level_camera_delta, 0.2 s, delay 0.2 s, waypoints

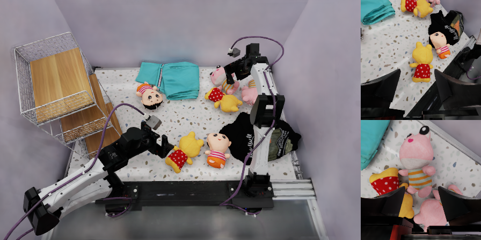R 289 871 730, -30 80 51, 85 -2 52, 88. L -77 796 328, 68 45 58, 72 -28 -63, 89. Camera 980, -1 88 47, 100 1 0

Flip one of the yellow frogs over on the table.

R500500500499500500501 L509528484493505499500
